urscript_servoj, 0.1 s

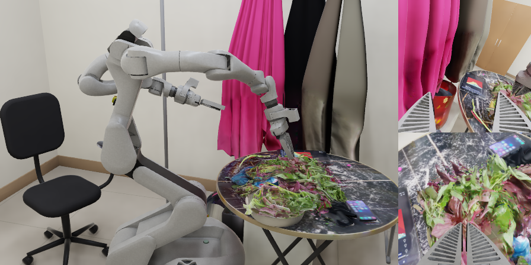R joints 24 -6 -121 -65 171 3 -63, 523 -52 102, 37 -19 -91, -46 -89 1, 7. L joints 140 -18 -9 -167 -17 30 -12, 222 259 229, 94 0 -34, 12 -94 32, 118. Base. Camera 123 -1805 852, 0 94 -34, 100 0 0
servoj([0.4169, -0.1129, -2.1103, -1.1365, 2.9911, 0.0454, -1.1052]) # right
rq_move(240) # right
servoj([2.4441, -0.3151, -0.1572, -2.9068, -0.2934, 0.5232, -0.2025]) # left
rq_move(3) # left
set_base([0.000, 0.000, 0.0000])

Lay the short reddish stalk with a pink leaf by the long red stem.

servoj([0.4470, -0.1140, -2.1193, -1.1512, 3.0071, 0.0471, -1.1053]) # right
rq_move(242) # right
set_base([0.000, 0.000, 0.0003])
